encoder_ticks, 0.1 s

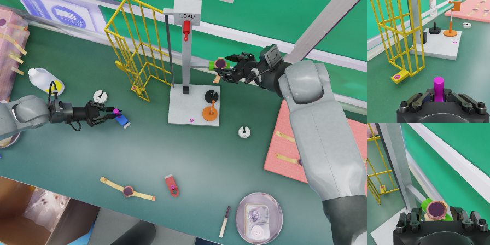R joints 34 44 -78 67 69 -24 -43, 685 -147 251, 34 61 -72, 87 -49 0, 56. L joints -11 -27 86 -89 -60 -11 20, 480 170 62, 40 -74 -54, -88 -47 0, 17. Camera 295 -137 997, 23 7 -97, 28 -96 0
2435,2545,1157,2810,2833,1777,1557,56,1924,1743,3022,1038,1365,1921,2280,17

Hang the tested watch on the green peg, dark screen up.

2437,2543,1157,2809,2833,1773,1554,56,1924,1743,3022,1038,1365,1921,2280,0
